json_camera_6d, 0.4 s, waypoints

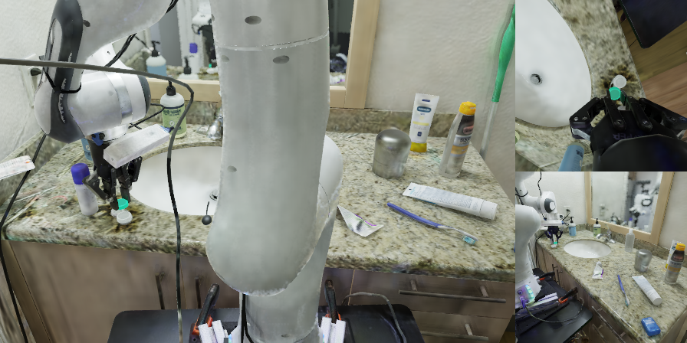R -300 64 916, -1 85 53, -58 43 -69, 29. Camera 577, 0 -85 -53
{"arm": {"position": [-0.300, 0.064, 0.916], "rotation": [0.817, 0.313, -0.484, -0.576, 0.432, -0.694], "gripper": 0.029}}

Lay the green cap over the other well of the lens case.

{"arm": {"position": [-0.307, 0.067, 0.919], "rotation": [0.810, 0.308, -0.499, -0.586, 0.431, -0.686], "gripper": 0.000}}
